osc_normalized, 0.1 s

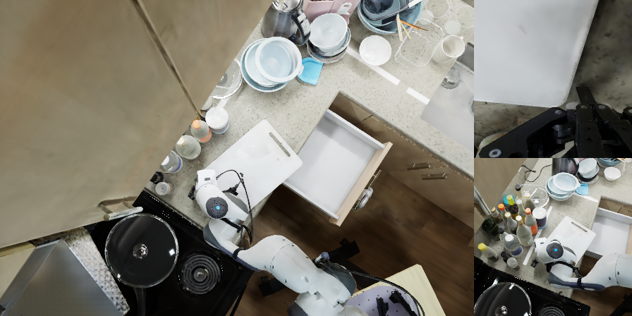R 790 311 14, 36 14 -92, -38 92 -1, 0. Camera 702 173 1436, 7 -3 -100, -44 -90 0

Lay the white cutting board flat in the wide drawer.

[-0.001, -0.039, -0.006, 0.000, 0.000, 0.000, 0.99]
